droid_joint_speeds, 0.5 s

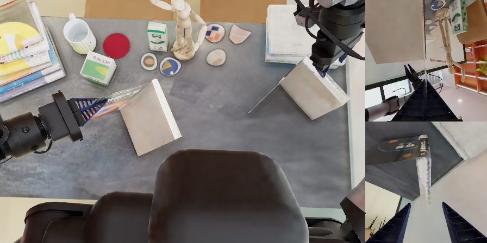R joints -108 -61 100 -68 -109 98 -104, 400 -334 270, -22 -20 -95, 67 -75 1, 59. L joints 22 44 23 -120 119 64 -9, 295 217 256, 49 -80 -34, 87 48 12, 2. Camera 116 18 1059, 17 1 -99, 4 -100 0

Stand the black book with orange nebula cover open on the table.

[0.00, 0.00, 0.00, 0.00, 0.00, 0.00, 0.00, 0.42, 0.04, -0.04, 0.03, 0.00, 0.02, 0.01, 0.03, 1.00]
